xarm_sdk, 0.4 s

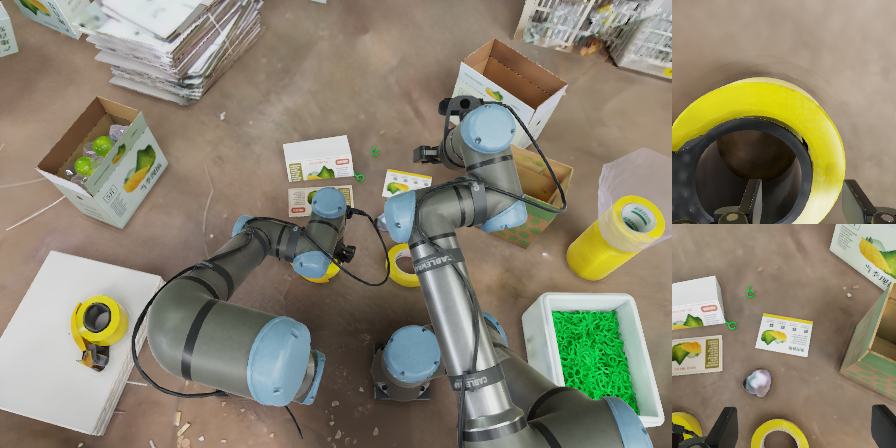R 371 -266 421, 46 -1 -89, 0 -100 1, 87. L 287 -10 66, 0 0 -100, -23 -97 0, 54. Camera -231 -43 1269, 46 1 -89, 1 -100 -1
right.set_servo_cartesian([371.0, -265.6, 421.3, 179.6, -27.2, 0.0])
right.set_gripper_position(844)
left.set_servo_cartesian([287.1, -10.2, 65.9, -179.9, -0.2, -13.2])
left.set_gripper_position(523)

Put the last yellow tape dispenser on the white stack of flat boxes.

right.set_gripper_position(850)
left.set_servo_cartesian([292.7, -24.1, 51.6, -179.8, -0.1, -13.2])
left.set_gripper_position(520)
